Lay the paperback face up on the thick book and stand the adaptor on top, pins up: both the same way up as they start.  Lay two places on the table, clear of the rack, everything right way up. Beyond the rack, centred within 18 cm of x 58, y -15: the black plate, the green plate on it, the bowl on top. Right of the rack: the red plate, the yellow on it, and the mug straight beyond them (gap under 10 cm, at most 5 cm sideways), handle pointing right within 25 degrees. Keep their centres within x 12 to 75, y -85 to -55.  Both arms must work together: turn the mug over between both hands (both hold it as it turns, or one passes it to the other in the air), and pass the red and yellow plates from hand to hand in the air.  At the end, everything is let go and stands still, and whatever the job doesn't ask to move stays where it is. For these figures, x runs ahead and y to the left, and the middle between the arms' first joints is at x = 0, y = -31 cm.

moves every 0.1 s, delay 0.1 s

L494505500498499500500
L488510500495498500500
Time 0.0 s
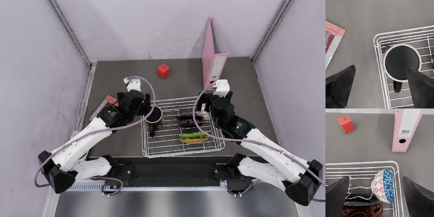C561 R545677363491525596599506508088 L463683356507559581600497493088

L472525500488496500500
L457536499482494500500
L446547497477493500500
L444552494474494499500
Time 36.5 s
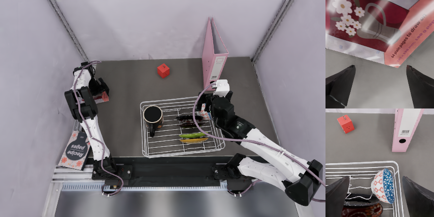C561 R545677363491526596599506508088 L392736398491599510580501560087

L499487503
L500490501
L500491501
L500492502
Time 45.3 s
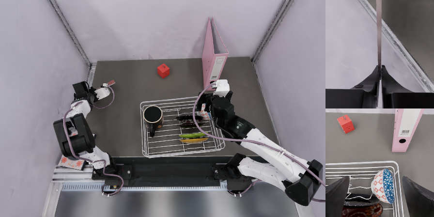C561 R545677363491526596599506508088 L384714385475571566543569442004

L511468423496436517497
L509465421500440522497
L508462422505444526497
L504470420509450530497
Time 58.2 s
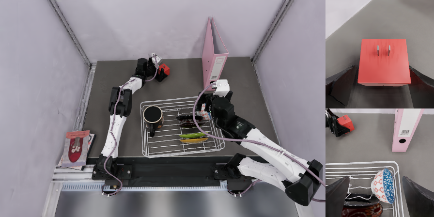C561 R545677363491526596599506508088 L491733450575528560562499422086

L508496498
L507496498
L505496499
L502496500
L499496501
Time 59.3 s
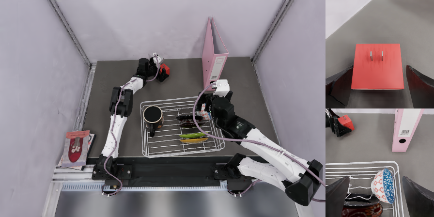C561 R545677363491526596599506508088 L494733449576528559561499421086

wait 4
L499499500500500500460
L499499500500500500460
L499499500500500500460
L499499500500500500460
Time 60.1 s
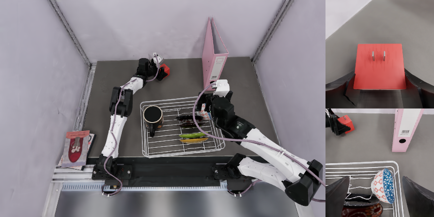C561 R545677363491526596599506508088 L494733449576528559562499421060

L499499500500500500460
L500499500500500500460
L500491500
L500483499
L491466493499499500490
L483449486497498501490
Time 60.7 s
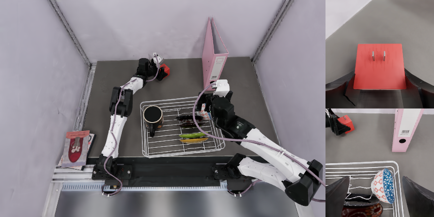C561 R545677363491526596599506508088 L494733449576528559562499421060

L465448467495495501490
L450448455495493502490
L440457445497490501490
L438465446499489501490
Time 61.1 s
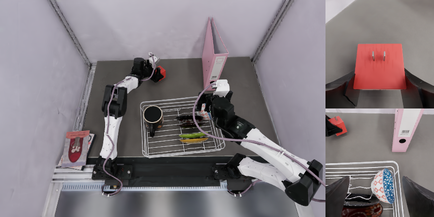C561 R545677363491526596599506508088 L484726437573537558565492424060

L441474445500488501490
L444478445501489501490
L444477445502488501490
L443475445504488500490
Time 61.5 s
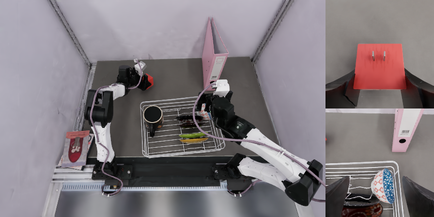C561 R545677363491526596599506508088 L465722418565543563573489433060

L441474447505487500490
L441476447505487500490
L441479446505486500490
L441483444504486500490
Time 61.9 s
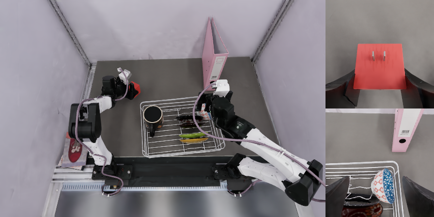C561 R545677363491526596599506508088 L446717401554543572583489445060

L442486443504486500490
L444489442503487501490
L447493438502487501490
L449498435501488500490
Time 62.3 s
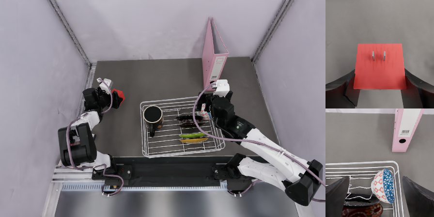C561 R545677363491526596599506508088 L424711385537540584593492463060

L452503432500487500490
L454506431500487499490
L459509430500486499490
L462510429500486499490
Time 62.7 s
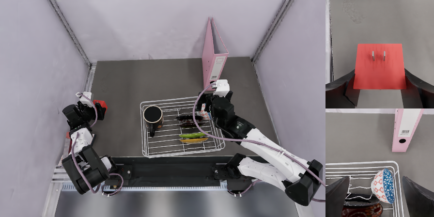C561 R545677363491526596599506508088 L403707365515537592599495486060

L466510428501484499490
L469510429502484499490
L473510430503483498490
L475509432504482498490
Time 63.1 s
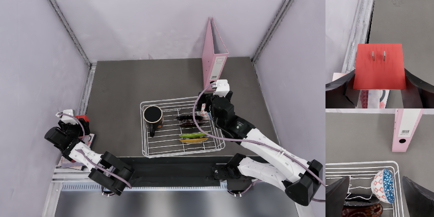C561 R545677363491526596599506508088 L384706342486534593599501515060

L485520445505487498490
L493529458505491498490
L506541481505500498490
L512547497505505498490
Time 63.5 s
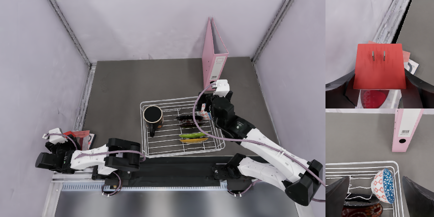C561 R545677363491526596599506508088 L373709322461531587592503540060

L512541505504507500490
L508530507504507503490
L504515506504506505490
L504508506504506506490
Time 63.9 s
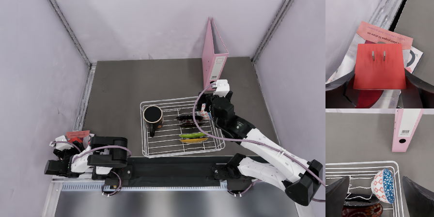C561 R545677363491526596599506508088 L374724320464533587592496540060

L506504506504506505490
L509503506504506503490
L511503507504506501490
L512502507504506499490
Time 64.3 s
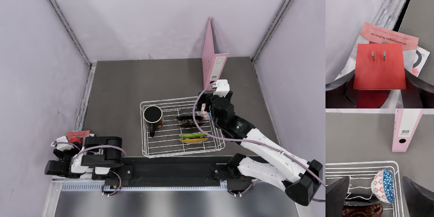C561 R545677363491526596599506508088 L373725321462531587592501539060

L513504507504505498490
L514504506504505497490
L512504505503504498490
L509502504502504498490
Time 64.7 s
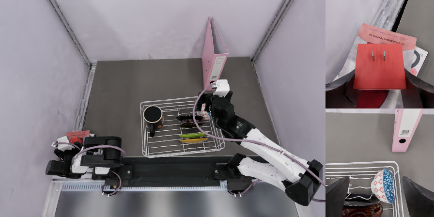C561 R545677363491526596599506508088 L374725321464530589593500537060

L505501502
L503501501
hold
hold
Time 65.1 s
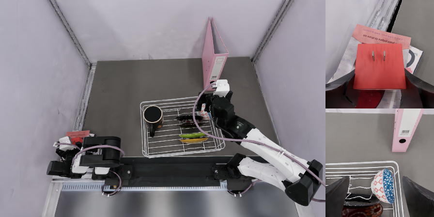C561 R545677363491526596599506508088 L376725322467528590594499534060

hold
hold
L498498500
L497498500
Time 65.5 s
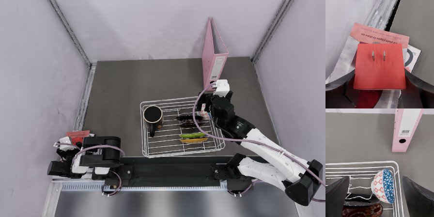C561 R545677363491526596599506508088 L376726322468529590594498534060

L497498500
L497498500
L497498500
L497497500500499501527
L497497500500499502527
L497498500500499502526
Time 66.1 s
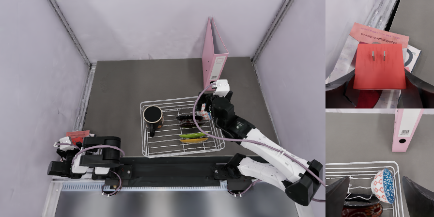C561 R545677363491526596599506508088 L376726322468529590594498534072

L498499499
hold
L501502499
L501503499
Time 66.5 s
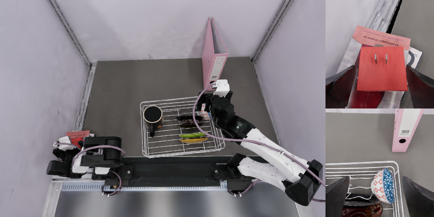C561 R545677363491526596599506508088 L375725322467528590594500534086

L501503499
L501502499
L503498493
L505493487
L510483477
L515473471
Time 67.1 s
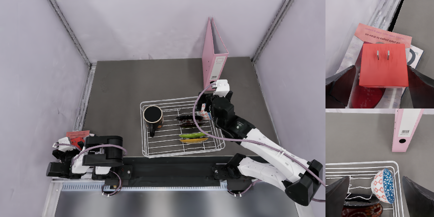C561 R545677363491526596599506508088 L375724320465529589593501537086

L527464474502504497500
L540458480503505495500
L556447497501507489500
L567433510498508485500
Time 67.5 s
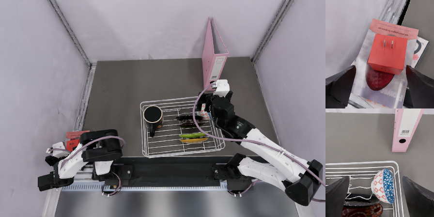C561 R545677363491526596599506508088 L374717310462532587592505538086

L584437529488515482500
L599451543478521477500
L613474547473524473500
L609501534472519468500
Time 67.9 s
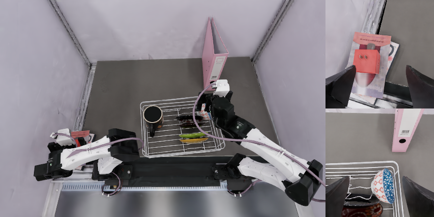C561 R545677363491526596599506508088 L393698319480543588598512517086

L592515517471508466500
L583511514470506474500
L583505516474503484500
L583501520477498491500
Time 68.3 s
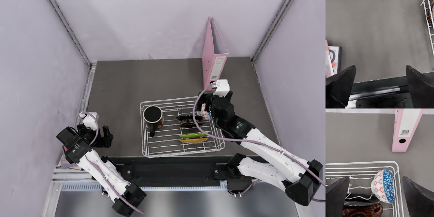C561 R545677363491526596599506508088 L424701326520564574598487485086

L584498522484492498500
L587496526490486504500
L586495527498481508500
L581494528506477510500
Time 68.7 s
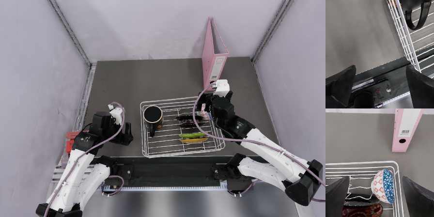C561 R545677363491526596599506508088 L450703325534580550593480469086

L563492530512473508500
L543490533516473505500
L526487529515478502500
L519487522513485501500
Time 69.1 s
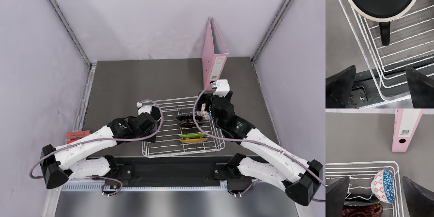C561 R545677363491526596599506508088 L472706328518584552598492479086

L508490517510489501500
L501492514509492501500
L497492512508494501500
L497492510507496501500
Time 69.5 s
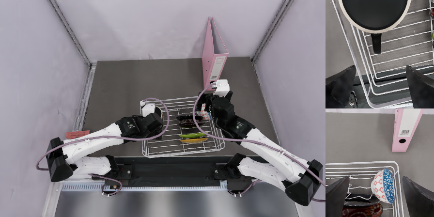C561 R545677363491526596599506508088 L476705331514581557599493487086

L497493509506497502500
L498493509506497502500
L498494508505498502500
L498496506504498502500
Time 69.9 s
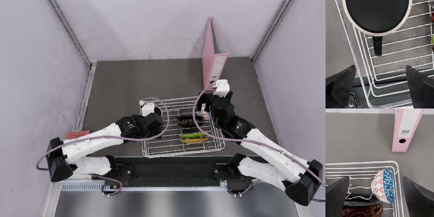C561 R545677363491526596599506508088 L476703332512579560599493489086

L498499503
hold
hold
hold
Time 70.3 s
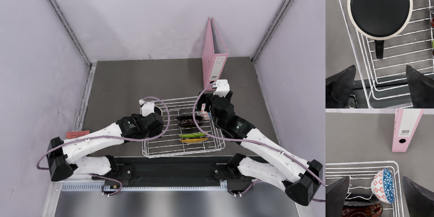C561 R545677363491526596599506508088 L476703333510578562599495490086

hold
hold
L500508503499501499460
L501515506499501499460
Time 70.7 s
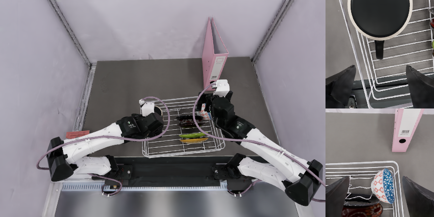C561 R545677363491526596599506508088 L476703334510577562599495490081

L502526511499501499460
L501537513498502500484
L501540514498503501489
L504536514498504500500
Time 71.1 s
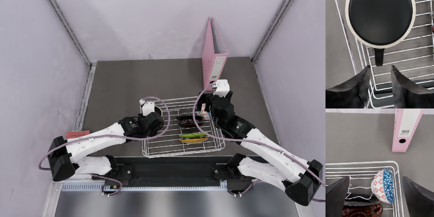C561 R545677363491526596599506508088 L476708337509577563600495492034

L506527513499504498500
L506523511499504498500
L504517506498504498500
L502513502498504499500
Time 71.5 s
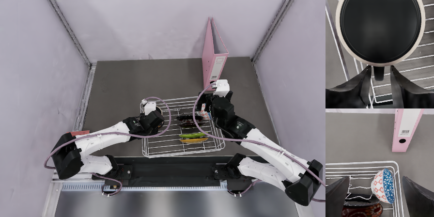C561 R545677363491526596599506508088 L477714341510576564599495491033

L500510498498503499500
L498510497497503500500
L497511496497503501500
L497511496497502501500
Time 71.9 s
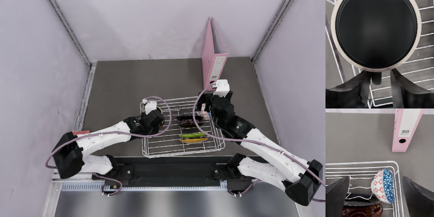C561 R545677363491526596599506508088 L478715343511576564599493490033

L497509496497502501500
L498506497
L499503499
hold
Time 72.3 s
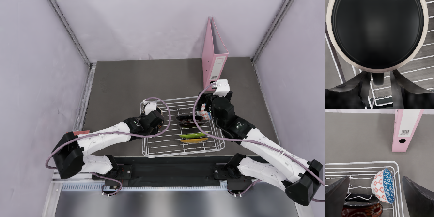C561 R545677363491526596599506508088 L478717342512577562599494489033

hold
hold
hold
R499498502497499505460 L499500500500500500467
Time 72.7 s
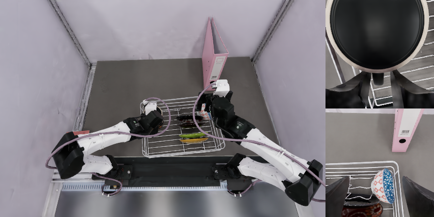C561 R545677363491526596599506508088 L478717342513578562599493488033

R497495503494499511460 L500500500500500500467
R493488507487498525460 L500500500500500500479
R488482510480496537486 L500500500500500500482
R483479511473495547491 L502492500500500500482
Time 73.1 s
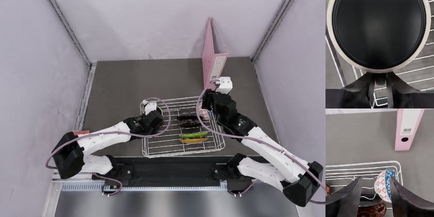C561 R546674365489529595598518506042 L477717342512578562599494488019

R477483509468492552500 L504484500500500500482
R470486504464489555500 L507465500501500499490
R466487500462488557500 L510447501
R464484497461487558500 L514425504507499497490
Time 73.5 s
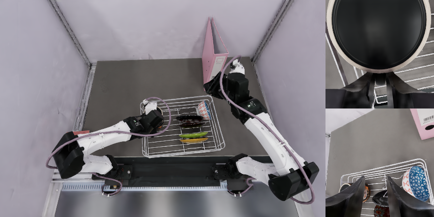C561 R544668373472542587580560496037 L477716341511580559599495487019

R462479496460487558500 L517411508513498496490
R460475496459487557500 L517404510518497489490
R459471497459487556500 L514400516522494482490
R462472496462488549500 L510413523521492469490
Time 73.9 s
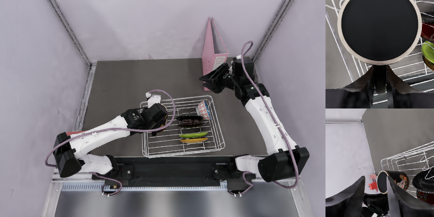C561 R536664376444547568541587473037 L483698339516578560598493483019

R466472495466489543500 L508421527519491458490
R474474495475491532500 L514433531514493448490
R481474496483492525500 L523444534511495441490
R488478496491494516500 L535451533508501438490
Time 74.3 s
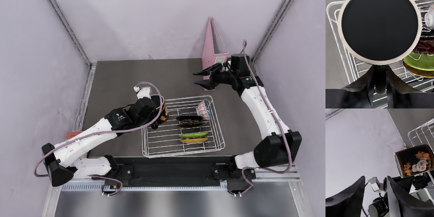C561 R526661376424542550511584447037 L481687344530568567595469490019

R492482497496495511500 L545449532509505435490
R495486497499496507500 L549438532511508432490
R496488498500497505500 L549423533514508429490
R497490498500497504500 L547412533516509427490
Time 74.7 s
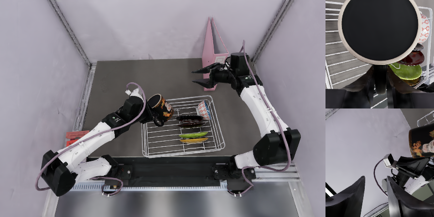C561 R524658375419537546505581442037 L483695350550559564576435501019

R497491499500497503500 L545409533517510425490
R498492499501498503500 L539411530517510428490
R499496499 L533412527516511429490
L527413521518510436490
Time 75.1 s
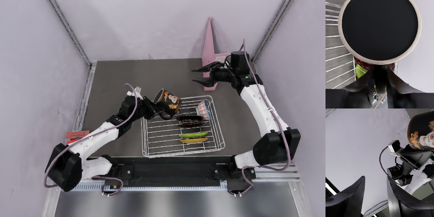C561 R524656375417535544503582442037 L491694357567539563546411506019

L522411516519510441490
R501503499 L516411510521509449490
R501503499 L512411505523508457490
R501503499 L508413500524507465490
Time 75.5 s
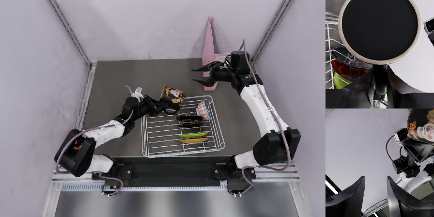C561 R523655375417534544503582443037 L495694363575522563520403511019

R501503499 L505416496525506472490
R501503499 L504418494525505478490
R501502500 L503425494525505481490
L502432495523504484490
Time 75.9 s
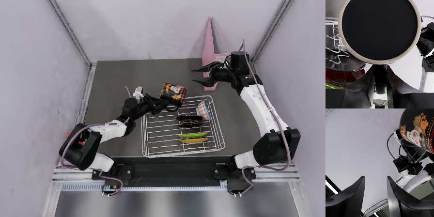C561 R523656375417534544503581442037 L497689364578510562506401509019

L501435495522503485490
L501438496521502486490
L500442497520501487490
L499446498519501488490
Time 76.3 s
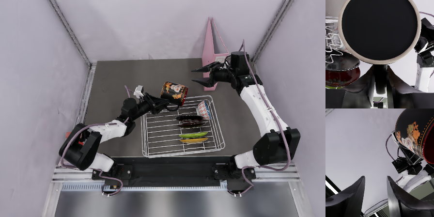C561 R524656375417534544503581442037 L497685363580505560502400505019

L499452499517500490490
L499461500515500492490
L498474500511499494490
L499487501506499497490
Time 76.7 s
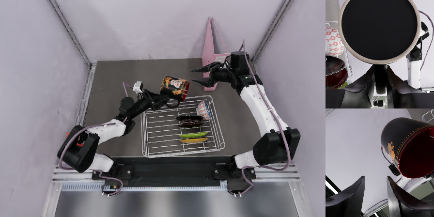C561 R524656375417534544503581442037 L497674362581491558494400493019

L499497501
L499503502
L499505502
L499504502
